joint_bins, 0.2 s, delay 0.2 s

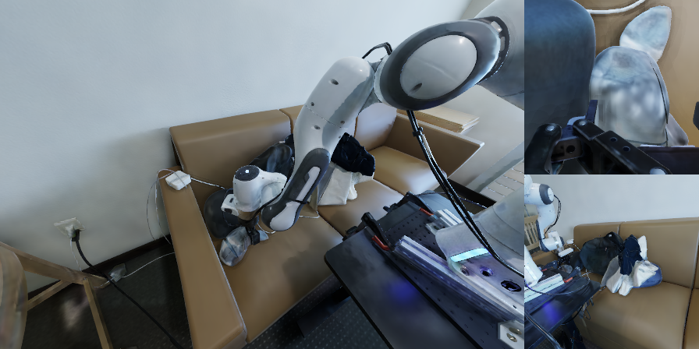R joints 32 71 11 -92 -32 160 -28, 416 433 107, -1 -1 -100, -100 -5 1, 88. Camera 95 575 760, 64 -38 -67, -46 -89 6

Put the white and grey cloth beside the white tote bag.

127 128 129 129 129 126 126 97
